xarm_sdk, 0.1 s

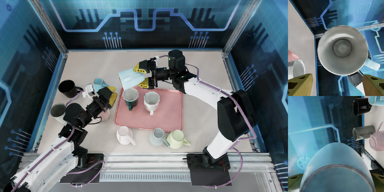R 323 35 267, -2 99 -12, -15 -12 -98, 75. L 250 135 249, 73 -68 4, -14 -8 99, 60. Camera -115 0 850, 50 1 -87, 0 -100 -1
right.set_servo_cartesian([323.4, 35.4, 266.6, -96.9, 8.8, -0.1])
right.set_gripper_position(683)
left.set_servo_cartesian([249.8, 134.8, 249.5, 87.4, -8.9, 47.1])
left.set_gripper_position(550)

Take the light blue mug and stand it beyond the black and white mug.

right.set_servo_cartesian([320.8, 37.6, 292.5, -92.8, 6.9, 2.1])
right.set_gripper_position(480)
left.set_gripper_position(551)
